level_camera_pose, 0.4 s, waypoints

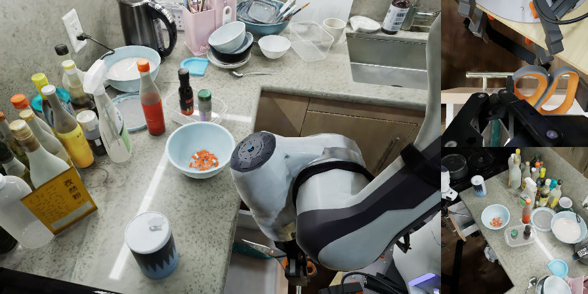R 175 614 238, 40 91 -7, -19 1 -98, 68. Camera 666, 0 74 67, 100 0 0
R544653310540591493481501402068

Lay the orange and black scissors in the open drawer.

R521682314497600501480500402028
